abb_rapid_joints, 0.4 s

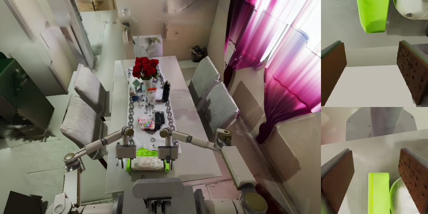R joints -20 88 -63 -73 -98 65, 333 -72 98, -62 2 -78, 5 100 -1, 46. L joints 19 68 -75 -104 103 -52, 354 238 98, -62 3 -79, -5 -100 0, 53. Camera -73 -2 1302, 64 -2 -77, -4 -100 0
T_ROB_R: MoveAbsJ [-20.0,88.1,-62.7,-72.9,-97.5,64.7], vmax, fine, tool0;
T_ROB_R: g_MoveTo 45.7;
T_ROB_L: MoveAbsJ [19.0,68.4,-74.5,-104.3,102.8,-52.2], vmax, fine, tool0;
T_ROB_L: g_MoveTo 52.6;

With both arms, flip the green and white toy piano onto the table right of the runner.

T_ROB_R: MoveAbsJ [-21.6,89.1,-61.2,-74.6,-97.0,63.6], vmax, fine, tool0;
T_ROB_R: g_MoveTo 46.5;
T_ROB_L: MoveAbsJ [20.9,68.4,-74.9,-102.8,101.6,-52.2], vmax, fine, tool0;
T_ROB_L: g_MoveTo 46.8;
